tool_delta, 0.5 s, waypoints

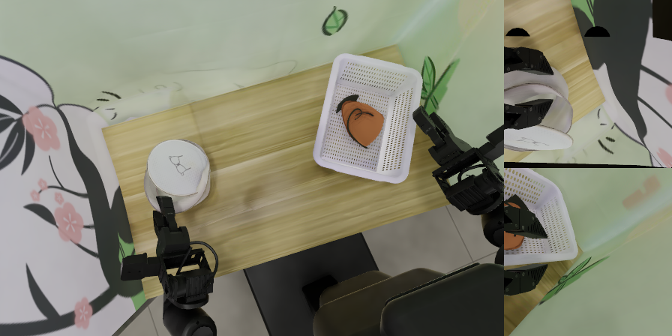R 471 695 236, -1 55 83, 90 37 -23, 45. L -246 730 -9, -45 66 60, 33 -51 80, 44. Camera 839, 0 99 13, 100 0 0

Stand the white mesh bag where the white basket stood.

R500500500500500500501 L552500425499501500502
